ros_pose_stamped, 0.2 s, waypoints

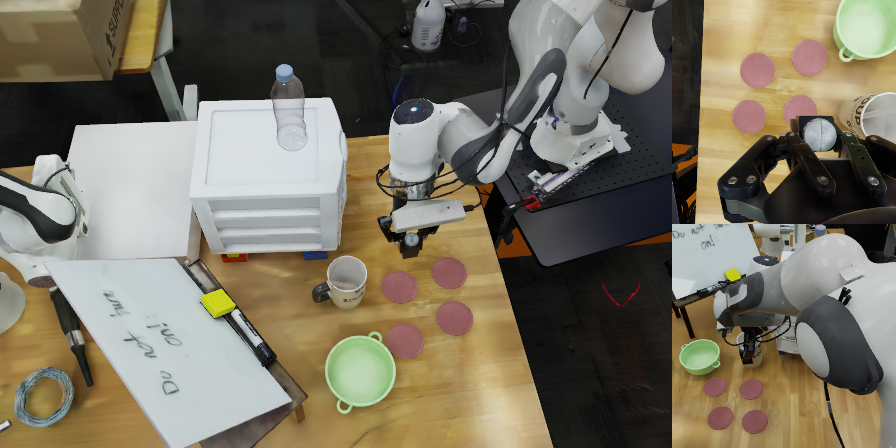R 552 232 207, 1 26 -97, 99 -12 -3, 36. Camera 888 728 1255, -16 -49 -86, -95 32 0
pose: {position: {x: 0.5523, y: 0.2322, z: 0.2070}, orientation: {x: -0.743, y: -0.657, z: -0.090, w: 0.097}}
gripper: {position: 0.0356}

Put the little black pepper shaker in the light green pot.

pose: {position: {x: 0.5906, y: 0.3015, z: 0.2102}, orientation: {x: -0.789, y: -0.602, z: -0.096, w: 0.079}}
gripper: {position: 0.0000}
